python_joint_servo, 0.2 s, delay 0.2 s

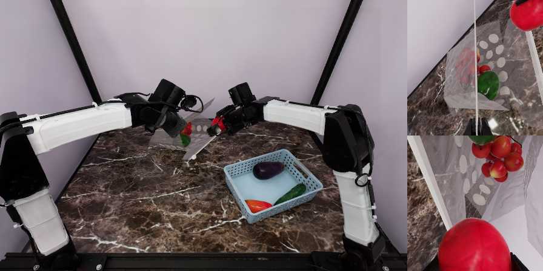R joints 39 122 104 -26 -1 -97, 482 -62 165, 59 43 -68, 49 48 73, 62. L joints -45 101 92 -37 -25 13, 391 112 237, 74 -14 -66, -54 -71 -45, 1. Camera -180 8 658, 77 1 -64, 0 -100 -1
right.servo_j([0.681, 2.130, 1.821, -0.447, -0.021, -1.696])
right.gripper.move(0.062)
left.servo_j([-0.788, 1.766, 1.599, -0.639, -0.440, 0.230])
left.gripper.move(0.001)

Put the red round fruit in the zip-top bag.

right.servo_j([0.715, 2.299, 2.047, -0.443, -0.033, -1.702])
right.gripper.move(0.051)
left.gripper.move(0.000)
